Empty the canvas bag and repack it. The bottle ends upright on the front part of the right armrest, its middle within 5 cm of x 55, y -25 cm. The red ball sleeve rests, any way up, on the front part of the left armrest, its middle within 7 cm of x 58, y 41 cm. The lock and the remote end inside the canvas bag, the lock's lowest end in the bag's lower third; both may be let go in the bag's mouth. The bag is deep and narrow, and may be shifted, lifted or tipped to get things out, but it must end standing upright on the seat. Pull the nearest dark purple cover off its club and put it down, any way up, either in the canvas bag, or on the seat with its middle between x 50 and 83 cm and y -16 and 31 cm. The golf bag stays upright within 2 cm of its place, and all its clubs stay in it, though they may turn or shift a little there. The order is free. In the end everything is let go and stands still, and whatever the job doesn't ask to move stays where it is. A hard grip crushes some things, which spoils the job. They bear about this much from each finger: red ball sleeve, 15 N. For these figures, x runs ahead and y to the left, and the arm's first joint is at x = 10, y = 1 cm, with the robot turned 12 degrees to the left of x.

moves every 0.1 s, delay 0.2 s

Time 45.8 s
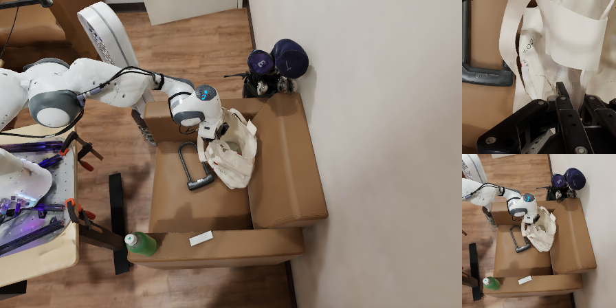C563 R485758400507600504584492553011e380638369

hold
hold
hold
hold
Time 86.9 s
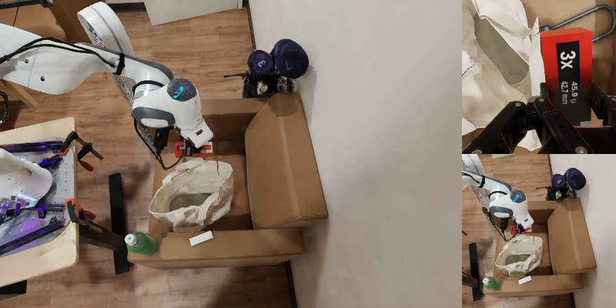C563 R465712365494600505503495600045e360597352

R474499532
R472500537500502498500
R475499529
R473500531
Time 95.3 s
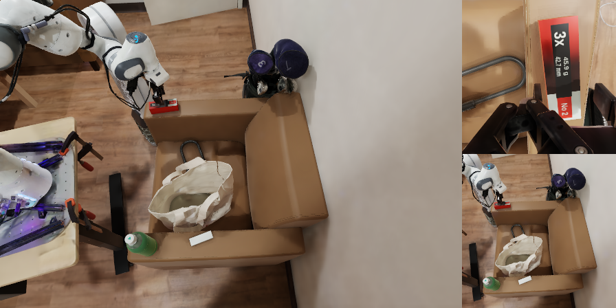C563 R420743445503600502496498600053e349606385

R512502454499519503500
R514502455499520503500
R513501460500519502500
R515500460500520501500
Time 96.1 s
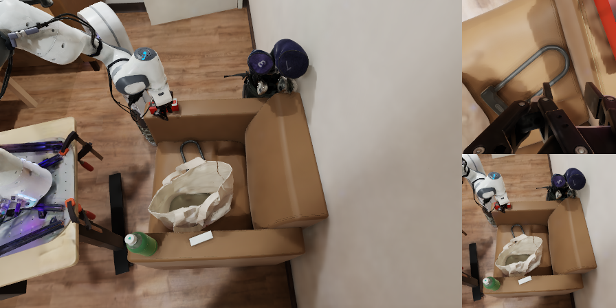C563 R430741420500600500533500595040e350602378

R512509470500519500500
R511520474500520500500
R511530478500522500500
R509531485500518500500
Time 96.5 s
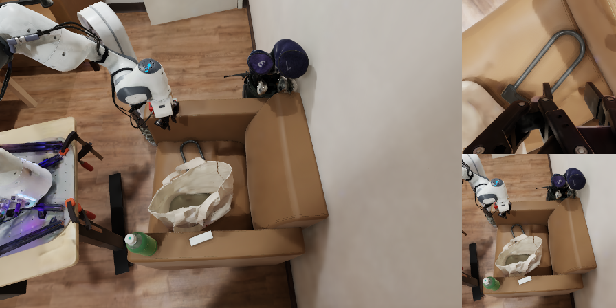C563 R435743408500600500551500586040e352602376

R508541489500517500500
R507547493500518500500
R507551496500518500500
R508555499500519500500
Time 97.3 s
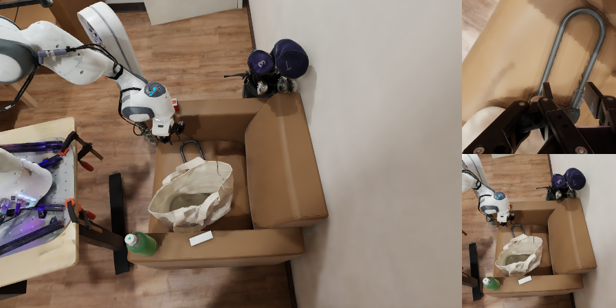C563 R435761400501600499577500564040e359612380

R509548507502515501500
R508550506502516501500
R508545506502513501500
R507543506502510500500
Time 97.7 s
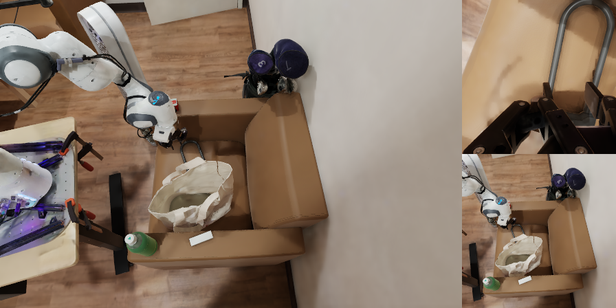C563 R436774400501600498586500550040e363622385

R507538507502507500500
R506534508502505501500
R506530508502504501500
R506527508502504501500
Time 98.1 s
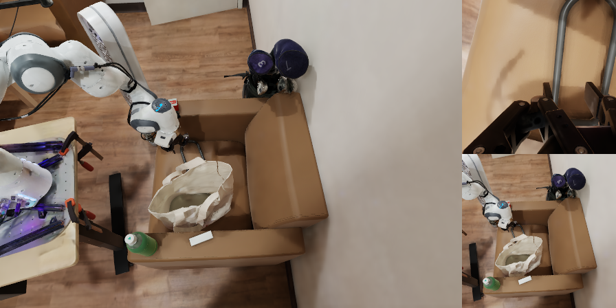C563 R436783399501600498590500543040e366629386

R505524508502503501500
R504523508503503501500
R504522508503503501500
R504522507503503501500
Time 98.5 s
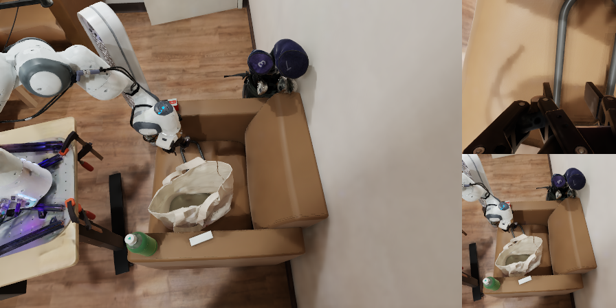C563 R437788399501600498591500541040e367634387

R504520506502503501500
R503517507502502501500
R503515507502502500500
R502513507502502500500
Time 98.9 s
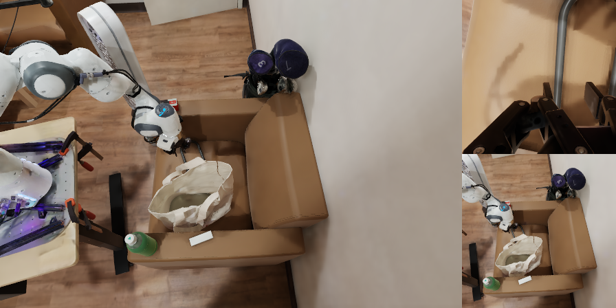C563 R437791399501600498592500540040e368636387

R502512507502502501500
R501512507502502501500
R502510506
R502508503
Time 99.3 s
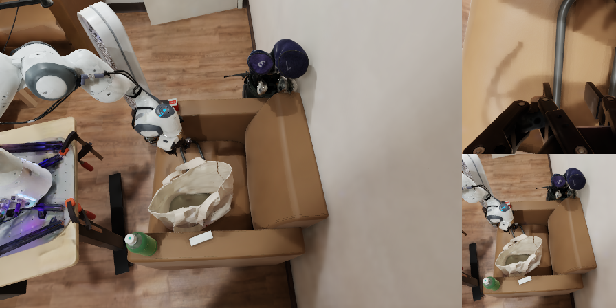C563 R437792400501600498592500539040e368637387

R502504501
hold
hold
R499498500
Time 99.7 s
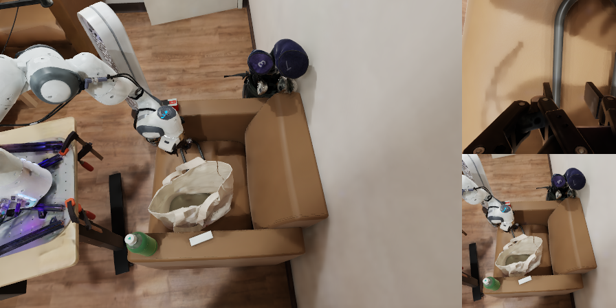C563 R438795401501600500593500538040e370640387

R498498500
R498498499
R498498499
R498498499
R498498499
R498498499
R498498499
R498498499
R498498499
R498498499
R498498499
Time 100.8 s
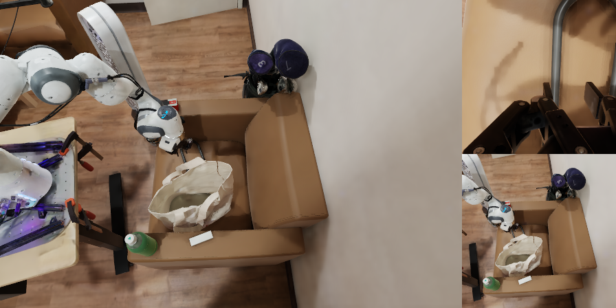C563 R438795401501600500592500538040e370640386

R498498499
R498498499
R498498499
R498501499
R499504500
R499506500
R500509501
R501512502
R501513502
R502516502
R503518502
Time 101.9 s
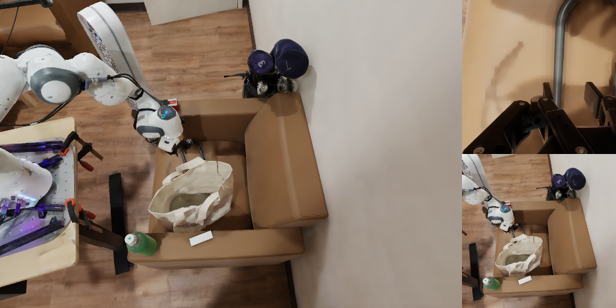C563 R437795401500600500592500538040e370640386

R504519502
R506520503501501499500
R508520505
R509520505
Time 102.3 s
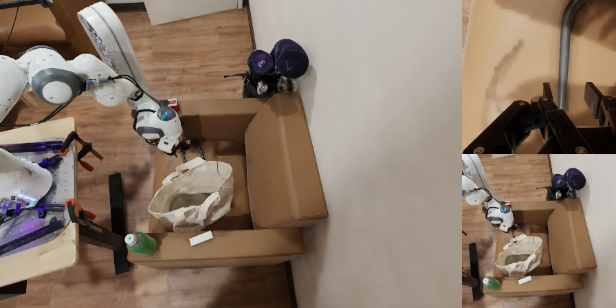C563 R436797400499600499592501538040e370641387

R510521506
R511521505
R511521505
R511521505
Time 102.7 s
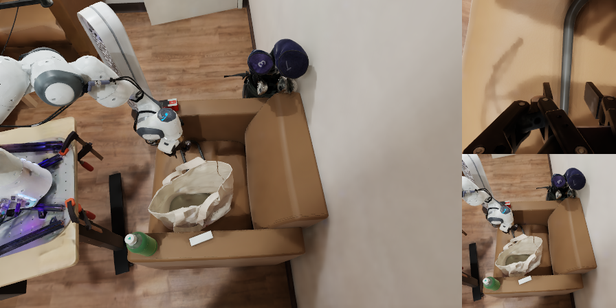C563 R435799400499600499592502538040e370643387

R511522505
R511521505
R510521505502502498500
R510522505502502498500
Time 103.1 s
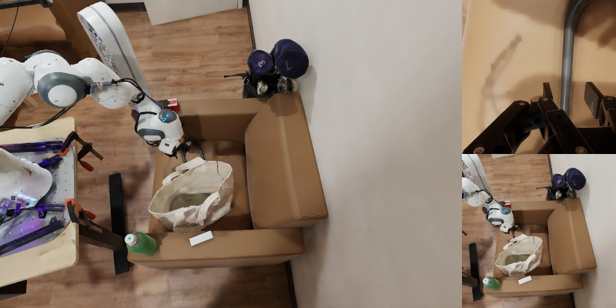C563 R435802401499600498592502538040e371645387

R510521505502502498500
R510522505
R510522505
R510521505
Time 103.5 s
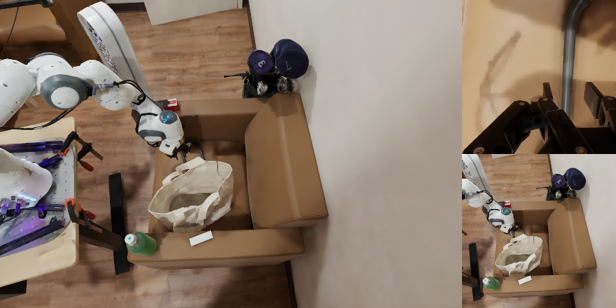C563 R435804401499600498593502537040e371648387

R510521504502501498500
R510522504502501498500
R510521504502501498500
R510522504502501498500
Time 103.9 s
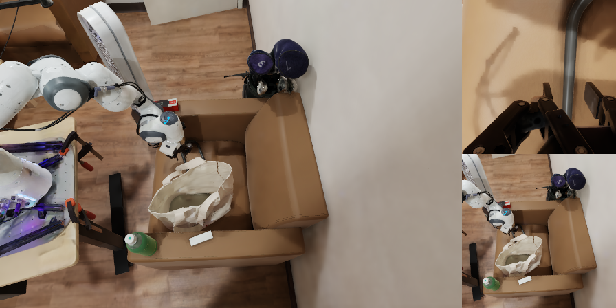C563 R435807401498600498593502537040e371650388

R510522504502501498500
R510521504502501498500
R510522504503501498500
R510522504503501498500
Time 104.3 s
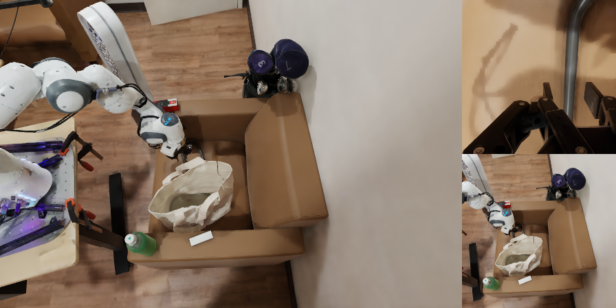C563 R435809401498600498593502537040e371653388

R510520504503501498500
R510520503502501498500
R510520504502501498500
R509521504502501498500
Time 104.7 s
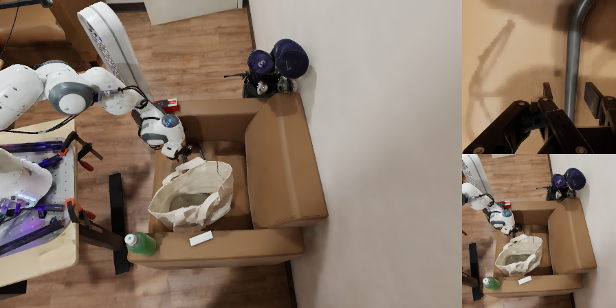C563 R436812401498600498593502537040e371655387

R509522503502501498500
R508522503502501498500
R508522503502501498500
R509522503503501498500
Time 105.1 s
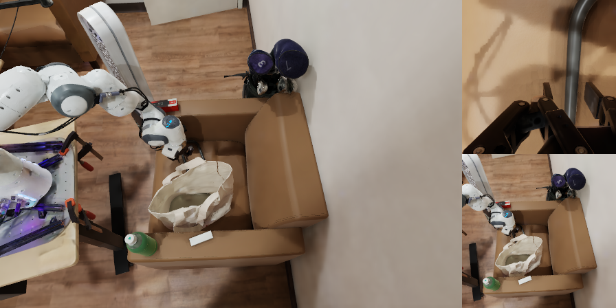C563 R436814401499600498593502537040e371658387

R509522503503501498500
R509522503503501498500
R509522504503501498500
R509522504503501498500
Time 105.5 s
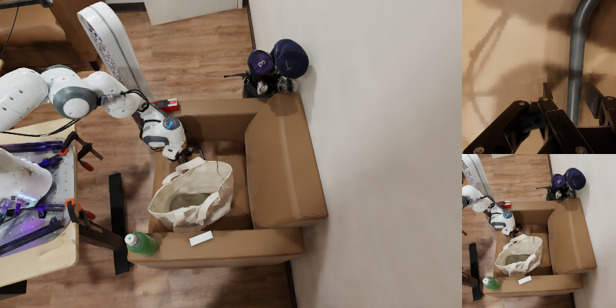C563 R436817401498600498593502537040e372660387

R508522504503501498500
R508522504503501498500
R500500500500500500500
R500500500
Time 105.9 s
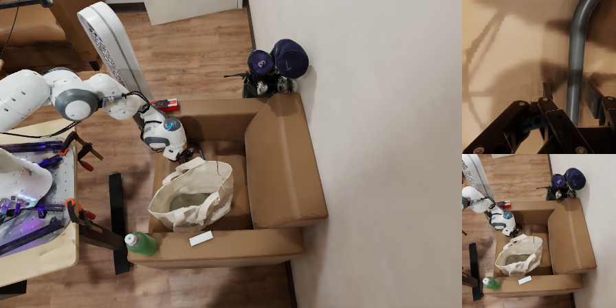C563 R436818401499600498593502537040e372662387

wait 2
R499499499
R499498499
R499498499500500500460
R499498498500500500460
R499499498500500500463
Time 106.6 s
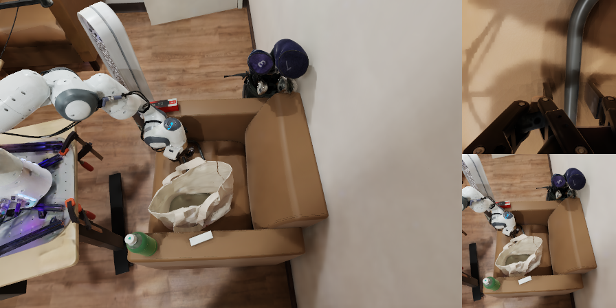C563 R437818402499600498593502537038e372662387

R499499498500500500472
R498500498500500501481
R497501498500500501485
R497501498500500501485
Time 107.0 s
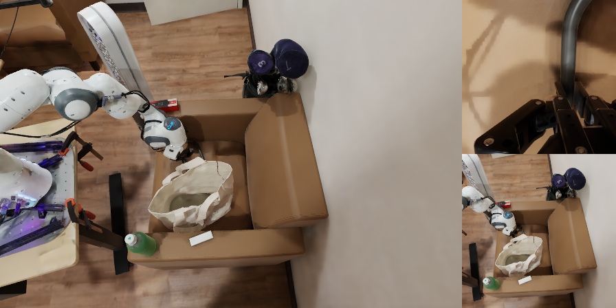C563 R437817402499600498593501537015e372661387

R497501498500500501485
R497501498
R498501498
R498501499
R498501499
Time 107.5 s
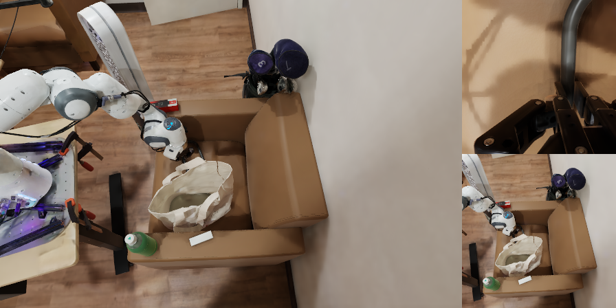C563 R437817401499600498593501538015e372661387

R498501499
R498501499
R498501499
R498501499
R498501499
R498501499
R498501499
R498501499
R498489500504501502490
R498477500509501505490
R498466501514501506490
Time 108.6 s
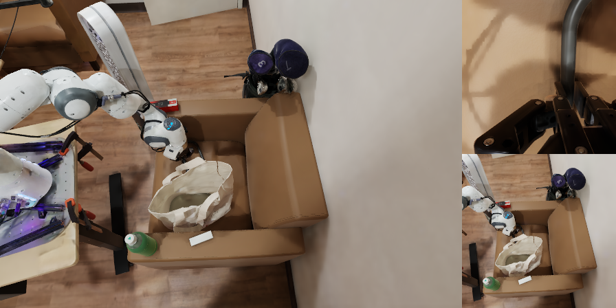C563 R437817401499600498592501538015e372661387

R499456502518501508490
R499448507520502508490
R499443512521501508490
R497441517521501507490
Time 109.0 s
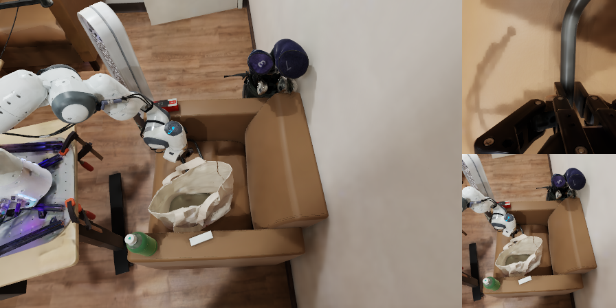C563 R436812401493599509593503538015e376655381

R497440521522500507490
R497440525522500506490
R498440526522500506490
R499442529523499505490
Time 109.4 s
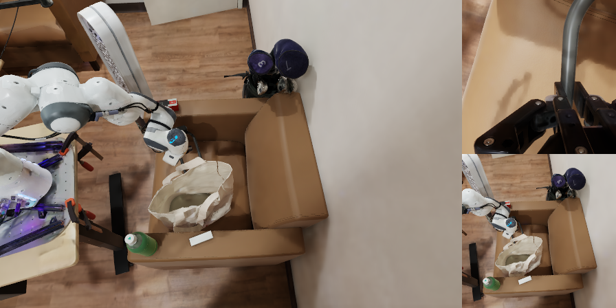C563 R434800403484595528593505536015e381644368

R499443531523499505490
R500445532523500504490
R500443536523500504490
R503438536520500503490
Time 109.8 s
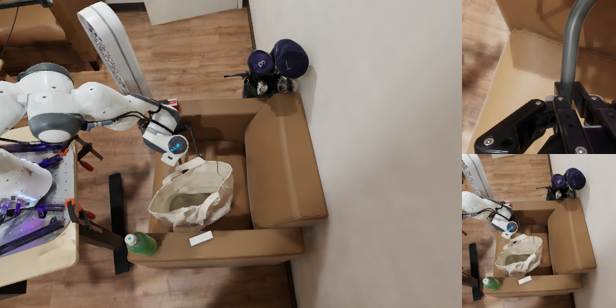C563 R430788408476585546593506536015e383636358

R505433535517500502490
R508426532514499500490
R500500500500500500490
R500500500500500500490
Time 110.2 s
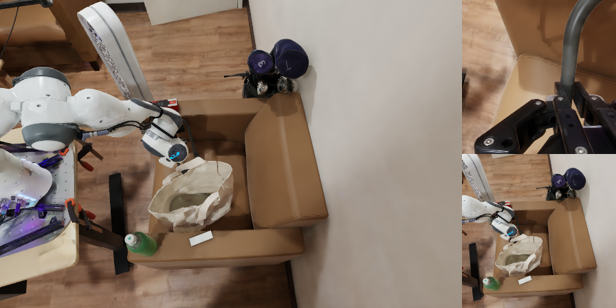C563 R427782410472578557593507536015e384634351

R501511495
R505510495
R507509495498501498490
R507509495498501498490
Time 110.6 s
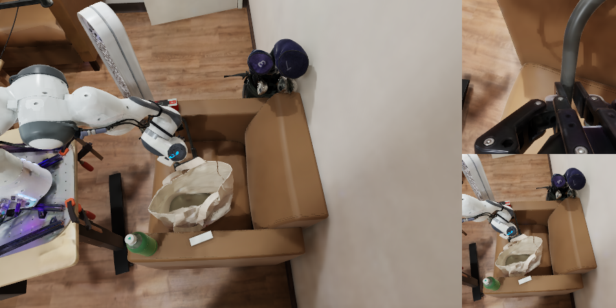C563 R425780412470576558592508537015e383632352

R508504490498501498490
R509499485498501498490
R510493481
R511487477
R511477475501501497490
R511467474503501497490
R510458475505501497490
R508450480507501497490
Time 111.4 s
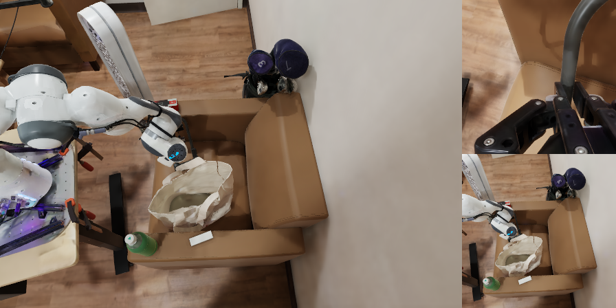C563 R425778410471576558593507537015e383631351

R506441489507500497490
R504432497507499498490
R504424504506499498490
R505419508506498498490
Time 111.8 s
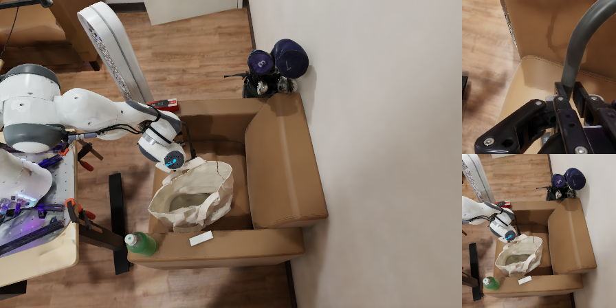C563 R427772403473575560593505536015e381626346

R509410506505499497490
R511424503504500497490
R512419499503501498490
R511413495503501499490
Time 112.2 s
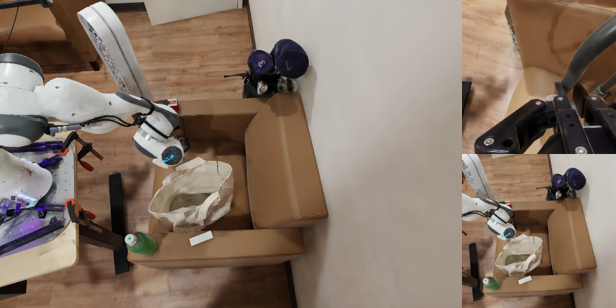C563 R427759404473574562593503537015e377616345

R509426495503501499490
R510418493503500499490
R511411491
R508424493
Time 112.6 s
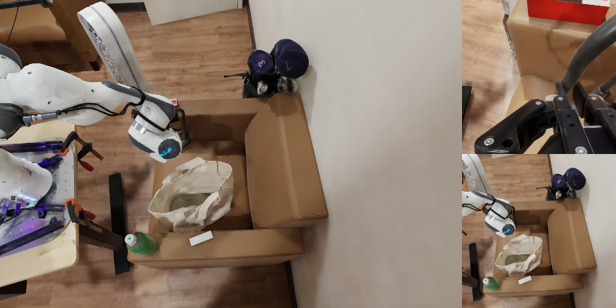C563 R429744403474573563593502536015e370607344

R510417492
R510411491501500498490
R508426492
R509418491
